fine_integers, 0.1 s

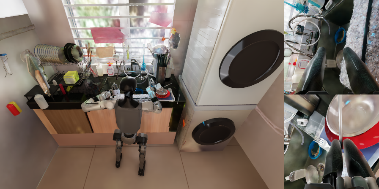R 382 -188 92, 72 -31 -61, -67 -54 -51, 4. L 281 166 131, 83 -42 -35, -48 -23 -85, 28. Camera -713 -182 886, 79 9 -61, 12 -99 0
38175,-18832,9159,-23026,14320,-13137,427,28104,16600,13066,-16131,16655,-15166,2805

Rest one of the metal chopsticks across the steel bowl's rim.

40299,-17200,8989,-19865,16707,-13102,0,28099,16606,13036,-16134,16652,-15175,2866
